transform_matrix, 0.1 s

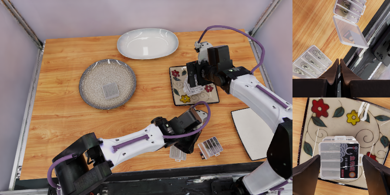R 444 -187 100, 60 19 -78, 30 -96 -1, 73. L 153 -137 63, -5 -63 -78, -60 -61 52, 0. Camera 50 43 795, 40 -1 -91, -2 -100 0
right matrix: 0.745 0.295 0.599 0.444 0.223 -0.955 0.193 -0.187 0.629 -0.010 -0.777 0.100; gripper: 0.073
left matrix: 0.800 -0.599 -0.046 0.153 -0.490 -0.606 -0.627 -0.137 0.347 0.524 -0.778 0.063; gripper: 0.000

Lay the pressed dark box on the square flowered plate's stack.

right matrix: 0.745 0.300 0.596 0.444 0.229 -0.954 0.195 -0.187 0.627 -0.009 -0.779 0.093; gripper: 0.058
left matrix: 0.800 -0.598 -0.047 0.153 -0.490 -0.606 -0.627 -0.137 0.347 0.524 -0.778 0.063
